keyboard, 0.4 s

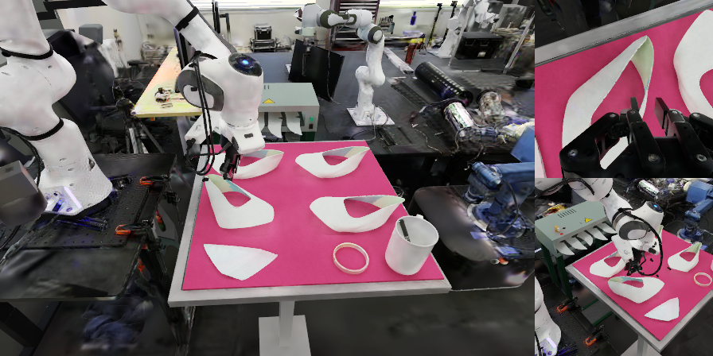R -106 516 663, -18 96 21, 30 -15 94, 27. Camera 632, 0 63 78, 100 0 0

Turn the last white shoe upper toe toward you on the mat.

> a14 w4 e1 j2
